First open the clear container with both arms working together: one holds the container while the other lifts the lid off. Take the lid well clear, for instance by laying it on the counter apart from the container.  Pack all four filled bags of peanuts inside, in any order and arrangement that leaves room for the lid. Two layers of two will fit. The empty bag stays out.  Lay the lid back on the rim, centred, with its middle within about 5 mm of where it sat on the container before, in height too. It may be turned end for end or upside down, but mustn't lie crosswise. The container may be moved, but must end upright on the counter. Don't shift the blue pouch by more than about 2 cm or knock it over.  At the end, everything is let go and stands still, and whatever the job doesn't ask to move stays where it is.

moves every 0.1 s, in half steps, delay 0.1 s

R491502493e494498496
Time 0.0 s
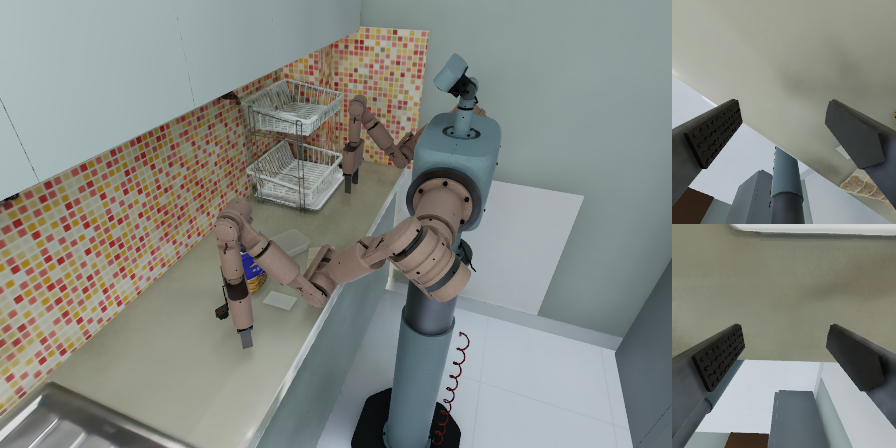C534 R516708624497600500534501594082e567674626 L442709430500600500464500593081e490676436

R463506472503506501500e479494485
R432510443505510502500e460488470
R409510418507510506500e446480457
R397508403512512508500e438472447
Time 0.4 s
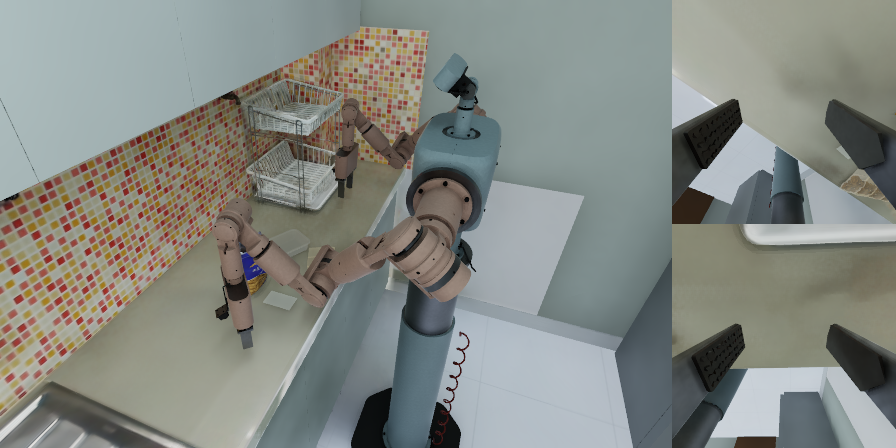C534 R507710615496600502540499591082e561673621 L442710430500600500464500593081e490677436

R394504400515512511500e435464444
R400500404519510514500e439460444
R413496416519508516500e448462450
R432494437517504515500e461468462
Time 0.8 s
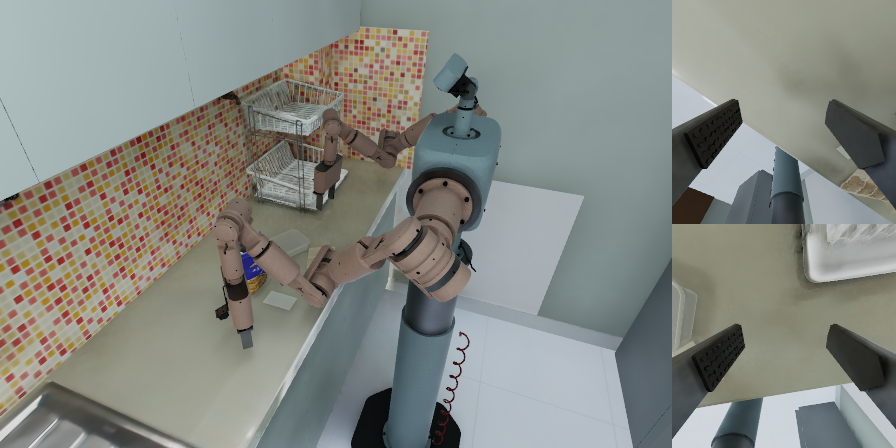C534 R487711596489598514551494586082e550667611 L442710430500600500464500593081e490677436

R459494460511502511500e476478477
R483496485504500505500e490490491
R496498500
hold
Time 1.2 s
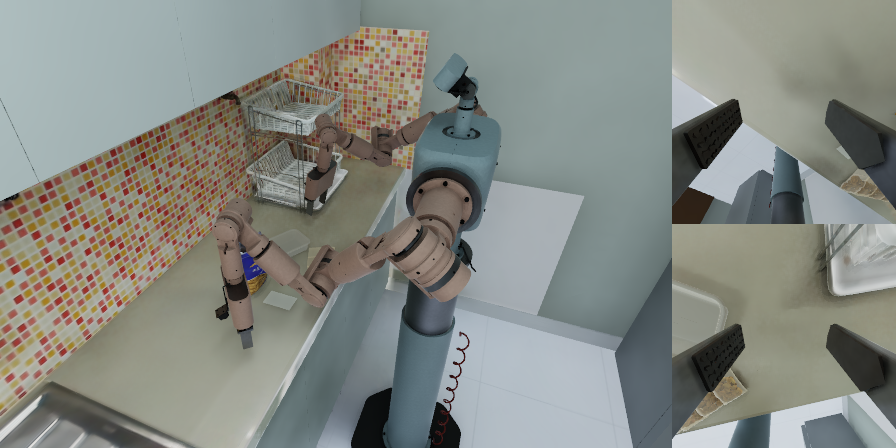C534 R480710588484597520552492585082e545663606 L442710430500600500464500593081e490677436

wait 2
R497500499e497498499
R492500497499506503500e496496495
R486500493497512503500e494496491
R481502486498518505500e492494486
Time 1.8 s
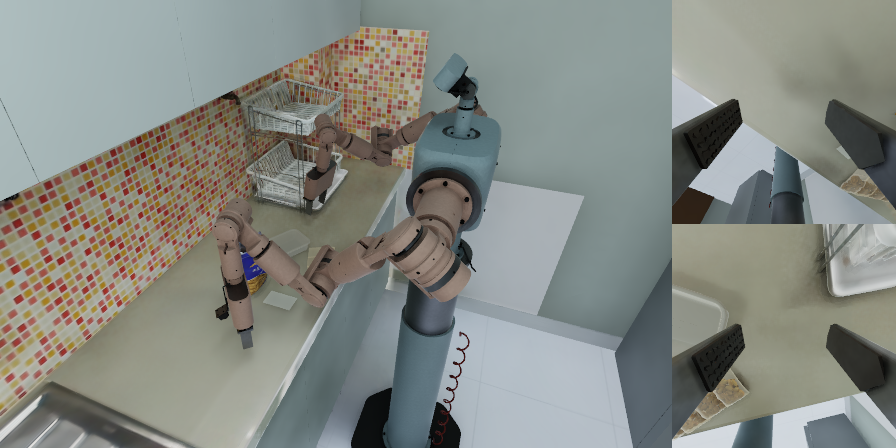C534 R479711588483597520555492583082e545663605 L442710430500600500464500593081e490677436

R477502481497522508500e491494482
R473502476496524510500e490494480
R468504474494530511500e487492479
R465504471492534512500e486490475
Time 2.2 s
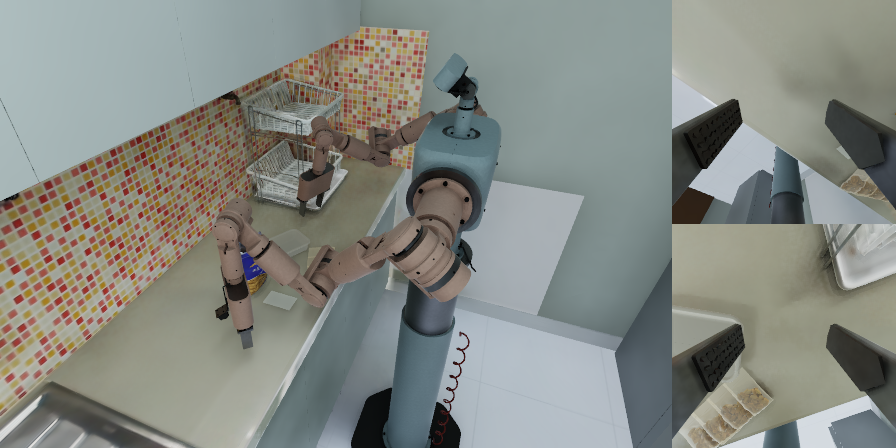C534 R475711585481596520568498574082e543662603 L442710430500600500464500593081e490677436

R464502469493536514500e485490472
R461502466493536514500e486488469
R459504462491538514500e485488467
R459504462491540516500e485486467
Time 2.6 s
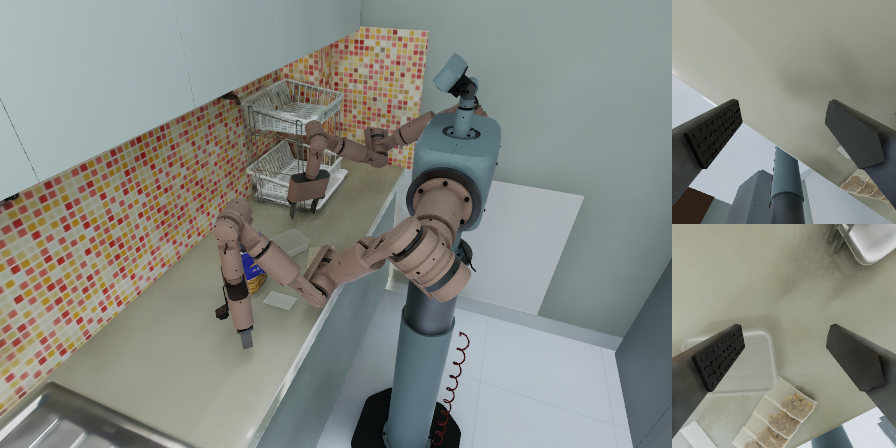C534 R466712578477595520587511548082e540660596 L442710430500600500464500593081e490677436

R459502462491540516500e486486465
R461500462490542517500e486486465
R460502460490542517500e488486464
R463502461490538517500e488484464
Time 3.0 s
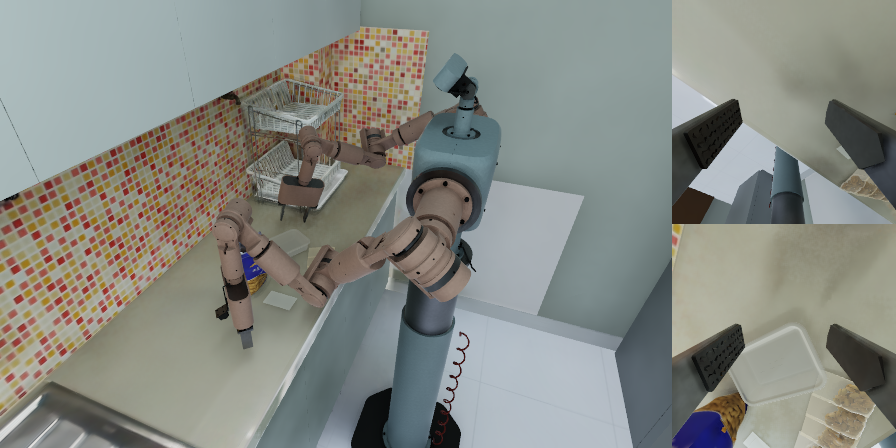C534 R458713571472594521596525516082e537657589 L442710430500600500464500593081e490677436

R466500462490538517500e489484468
R466500464490536517500e489484468
R468498463489534515500e491484467
R472498466489532515500e492486469
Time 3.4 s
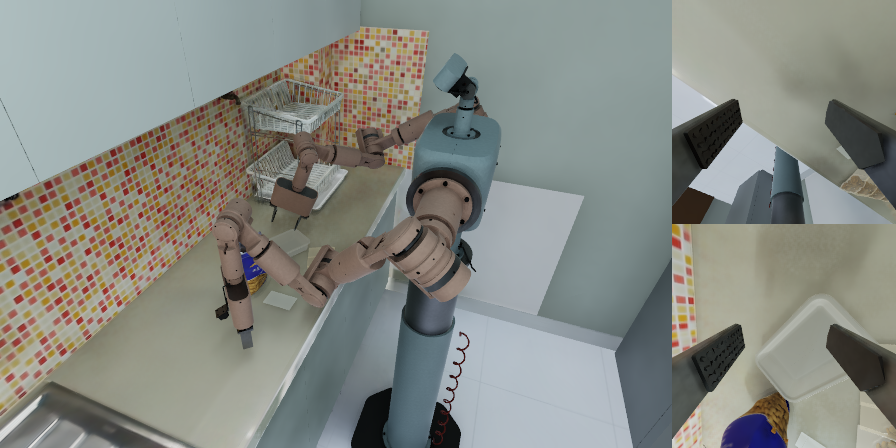C534 R451713563467592522592536486082e535654583 L442710430500600500464500593081e490677436

R473498470491530514500e493488472
R476498473493526514500e494488474
R482498475492522512500e496490478
R485498478493518509500e497492482
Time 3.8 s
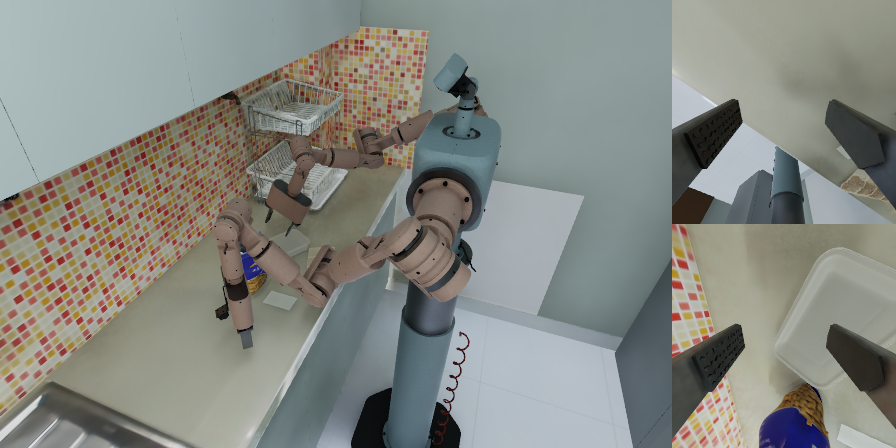C534 R446713557463590524582544463082e534651577 L442710430500600500464500593081e490677436

R487498484495514509500e498492484
R491498488496510506500e498496490
R495500493499506503500e500496494
Re499498496
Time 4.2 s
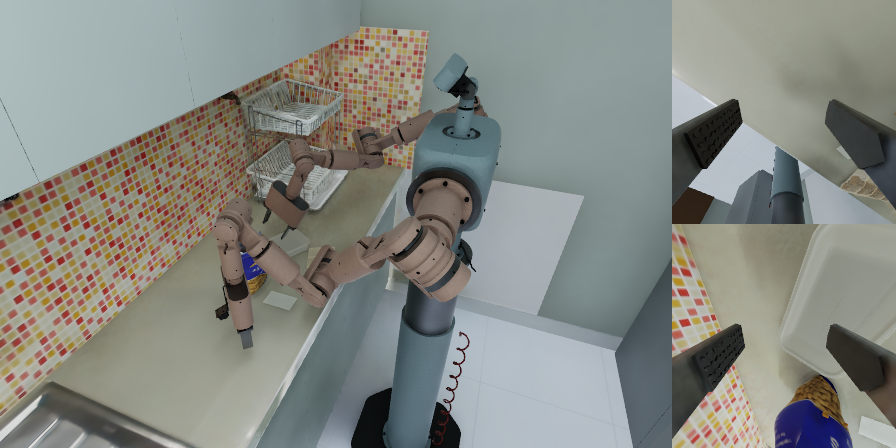C534 R443713554461589524576546454082e533650574 L442710430500600500464500593081e490677436

hold
hold
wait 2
R500508506
R500516511
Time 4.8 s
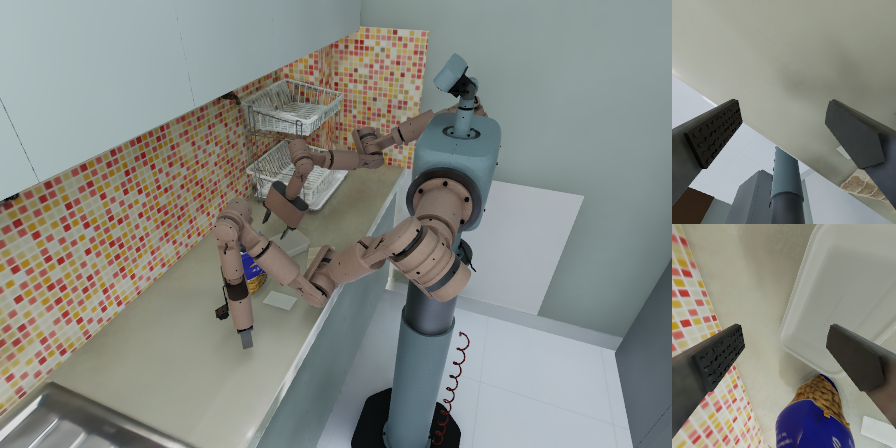C534 R443713554461589524575546453082e533650574 L442710430500600500464500593081e490677436

R500522511
R502524510
R503524512
R503524512
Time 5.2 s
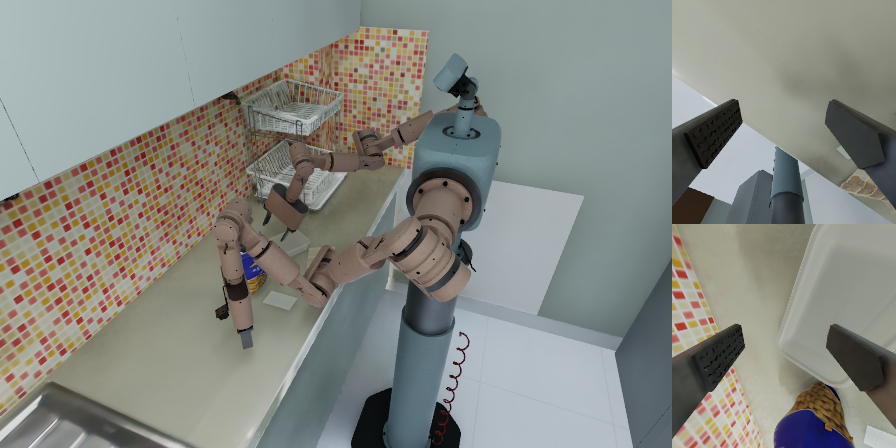C534 R443717556461589524575546453082e534652575 L442710430500600500464500593081e490677436

R501518508
R501514504
R500510500
R500510500
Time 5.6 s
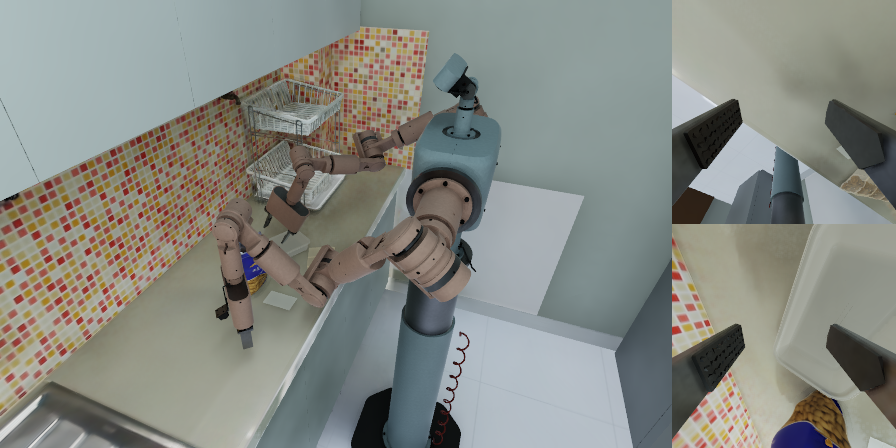C534 R443720557460589524575547453082e535653576 L442710430500600500464500593081e490677436

R500506511500494500500
R499504524500488500500
R500504532500486500500
R500504532500486500500
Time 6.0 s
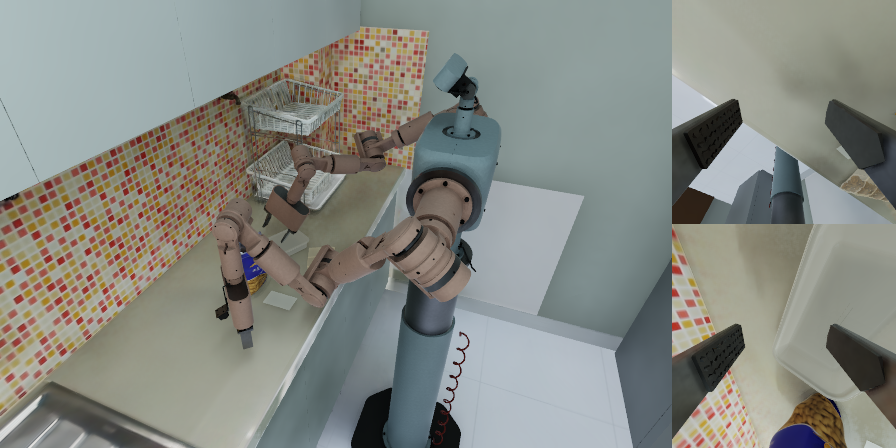C534 R442720560458588522577547458082e535655580 L442710430500600500464500593081e490677436

R500504532500488500500e506502547
R501504530499490498500e504500543
R500502522500492500500
R500502522500494500500
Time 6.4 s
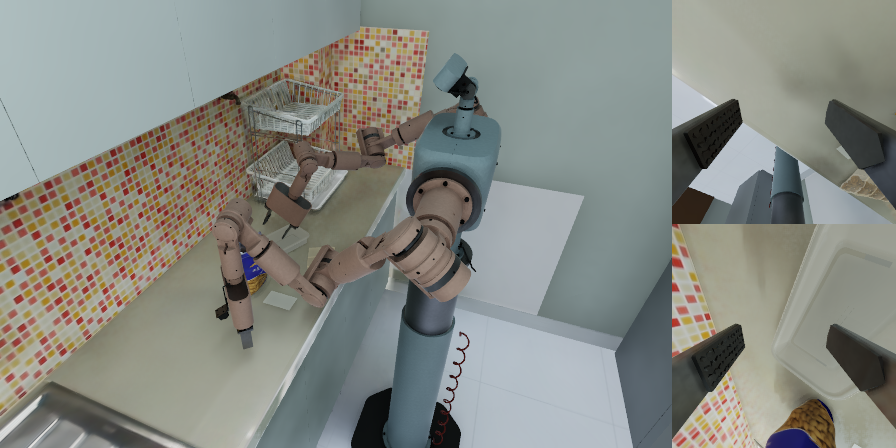C534 R442720565456588518581547465082e537656588 L442710430500600500464500593081e490677436

R502504521500492500500
R502504521499492498500
R501504514
R501502513500496500500
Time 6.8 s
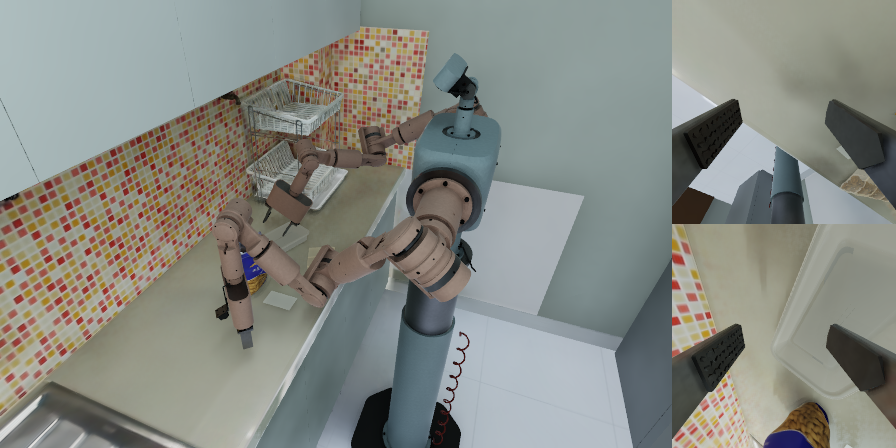C534 R441720568455588515583547469082e538657593 L442710430500600500464500593081e490677436

R501502514502494499500
R500504517502494499500
R501504513500494500500
R501502513
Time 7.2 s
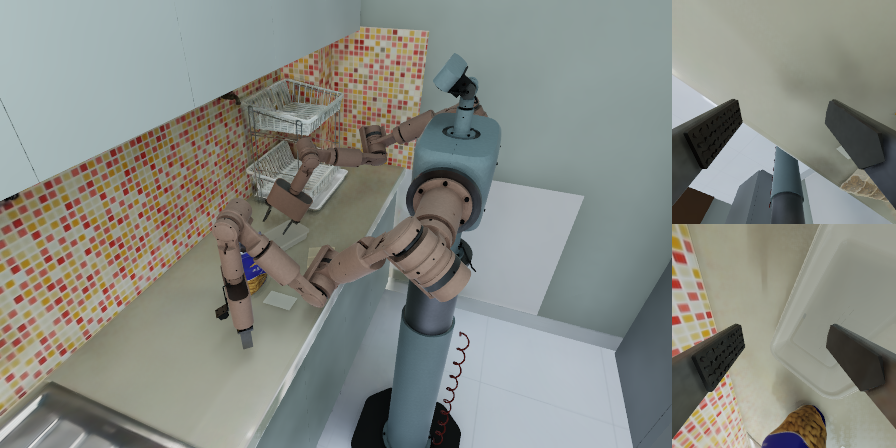C534 R441720571454588514584548473082e539657595 L442710430500600500464500593081e490677436

R503498507
R503492503
R503482501
R500474500
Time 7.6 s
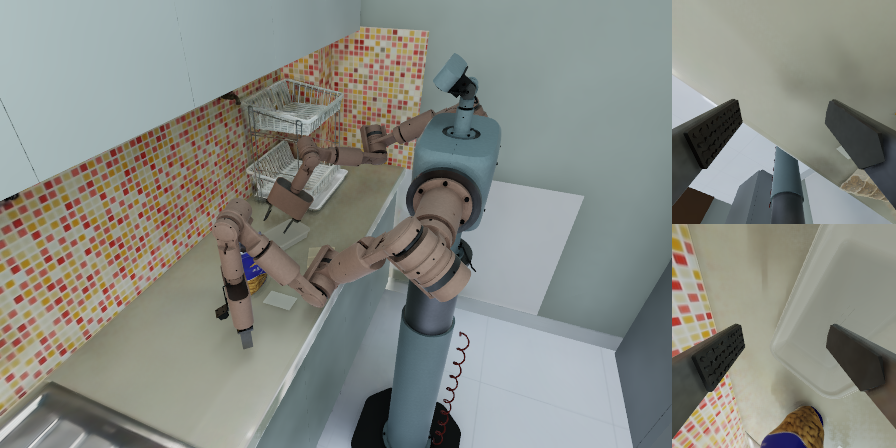C534 R442720572455588513584547474082e539657597 L442710430500600500464500593081e490677436

R498482501
R498494501
hold
hold
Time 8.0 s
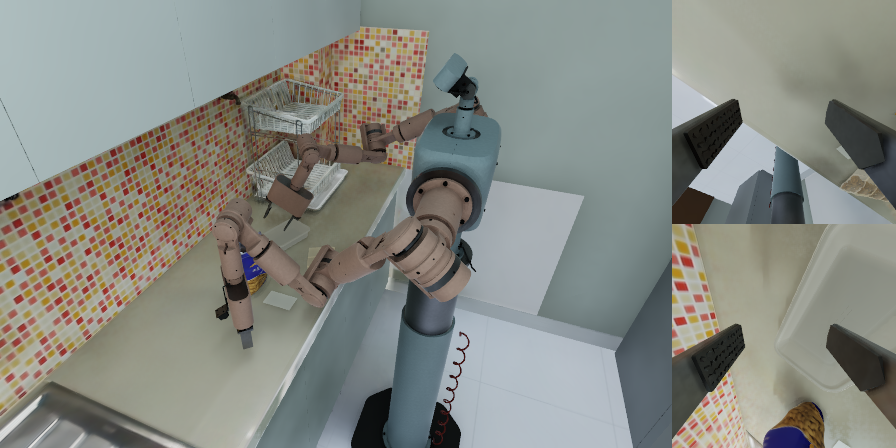C534 R442717572455588513584547474082e538657597 L442710430500600500464500593081e490677436

R511498496504498499500e502506495
R535490486514498499500e506522483
R559478481522504500500e512538465
R571466478523508504500e517548457
R570462485520512507500e520544458
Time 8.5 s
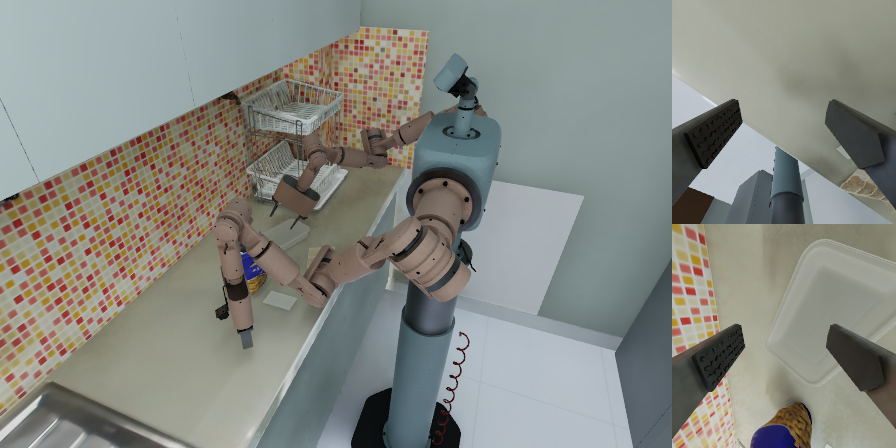C534 R450713571455586524584550478082e540661593 L442710430500600500464500593081e490677436

R550472491511510506500e514530471
R521488494e506512487
R503498497
hold
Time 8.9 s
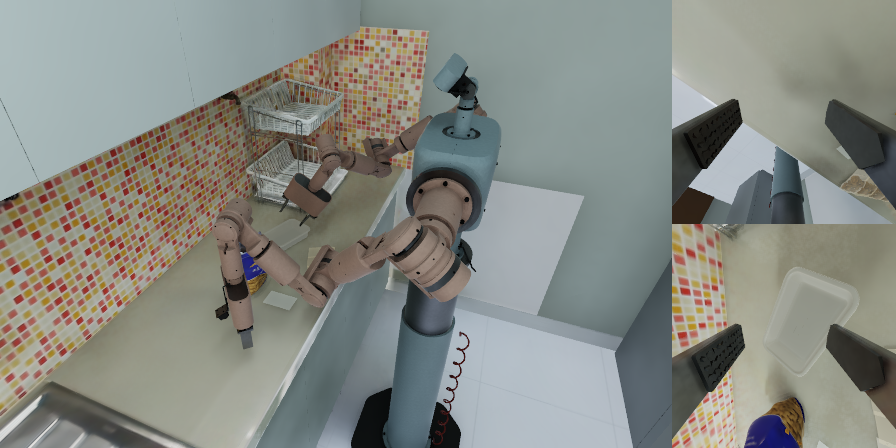C534 R458708569454583532581554478082e542666588 L442710430500600500464500593081e490677436

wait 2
R503508497499504503500e507510495
R512524491497514510500e521532483
R523538482493524520500e539556469
R533542474490528523500e554568462
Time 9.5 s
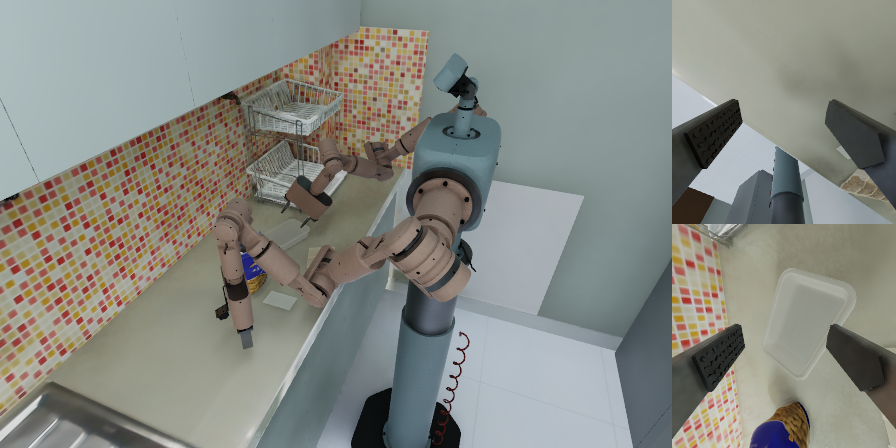C534 R460711569452581535575558469082e545670586 L442710430500600500464500593081e490677436

R535538475489526521500e552562462
R525524482493518516500e538540472
R512512491498506505500e517518489
R503504497
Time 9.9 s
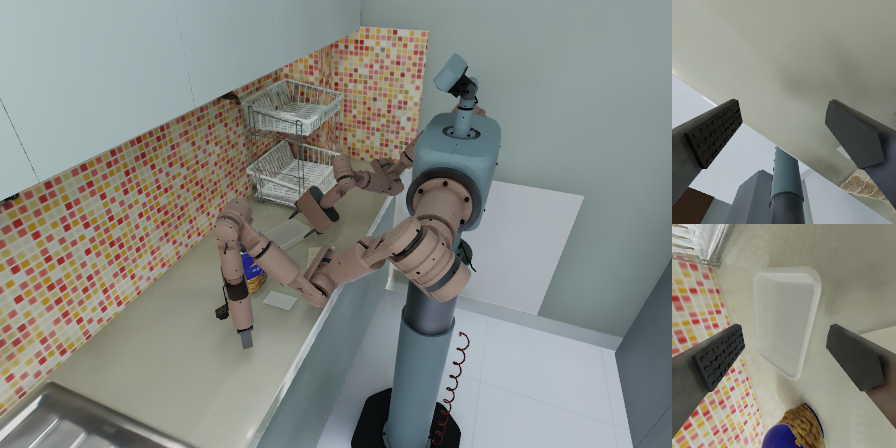C534 R465717565448576539561565455082e553680580 L442710430500600500464500593081e490677436

hold
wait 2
L493502509501504504500e502504499
L477510539504512511500e510514492
L467520584509522518500e518526486
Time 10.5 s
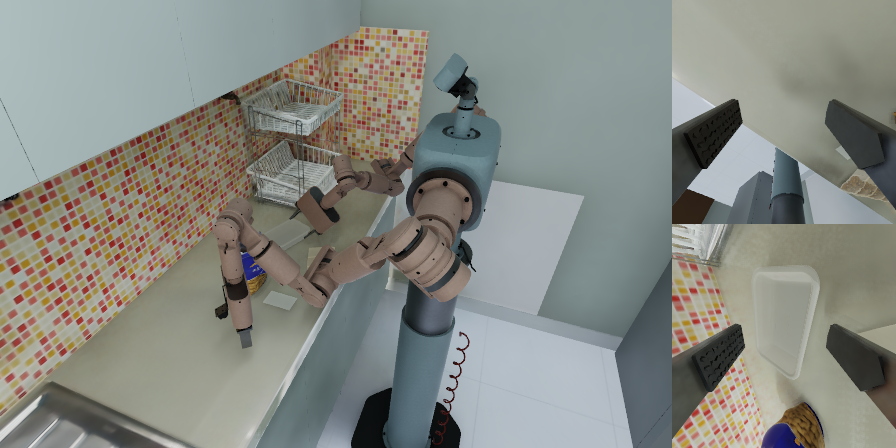C534 R465717565448576539561565455082e554680579 L440710432498600501466498594081e490678436

L477528632515534522500e528538483
L511534674524542518500e537544479
L560538700532546509500e541544478
L605540701532546498500e541542479
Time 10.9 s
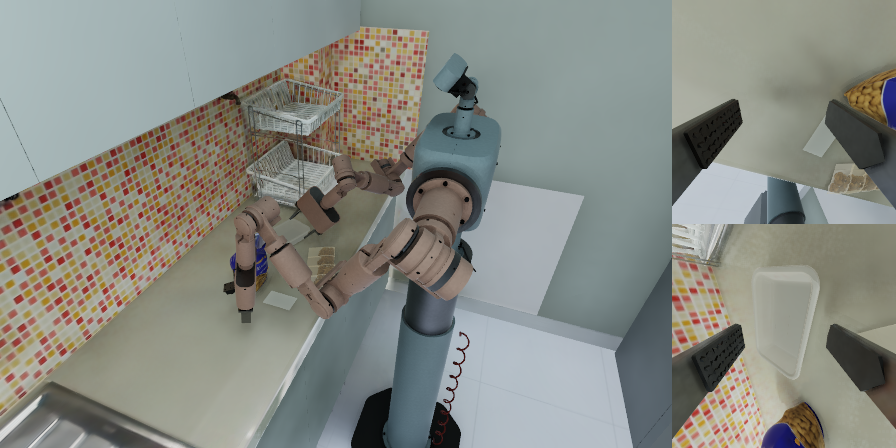C534 R465717565448576539561565455082e554680579 L439715463486597518490481598081e496684433

L637534678530542490500e539536480
L636524633525534486500e533528485
L597516576515522488500e522518491
L541508529507508495500e509508496
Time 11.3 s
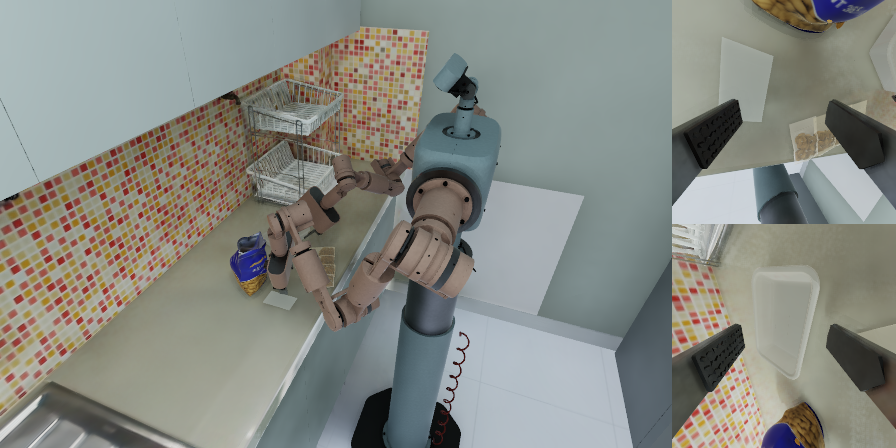C534 R465717565448576539561565455082e554680579 L464721495500592539514461591081e503691430

L509502505
hold
hold
hold
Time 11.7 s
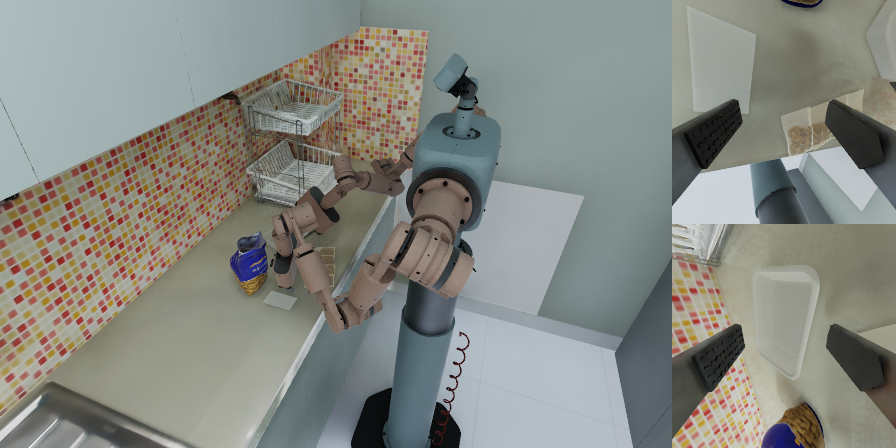C534 R465717565448576539561565455082e554680579 L467721497502591541515459590081e504692429

L500500504e498498501
L500502522504500499500e498498501
L499504541509498496500e500500500
L500504560516496496500e502502499
L500504575521494494500e503502497
